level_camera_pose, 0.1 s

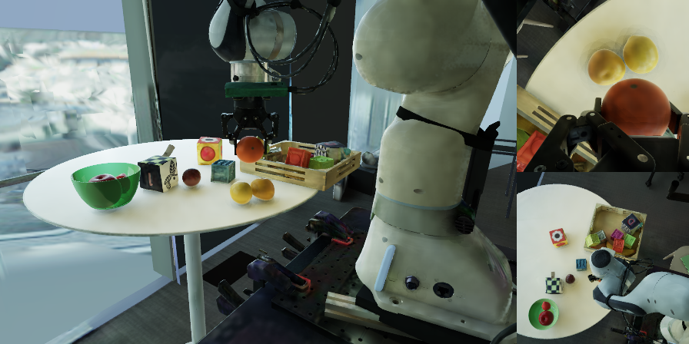R -22 208 800, 0 100 -1, -100 0 -8, 69. Camera 325, 0 31 95, 100 0 0
R495552450500600499400500492069

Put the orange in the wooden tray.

R505550468500600499400500494029
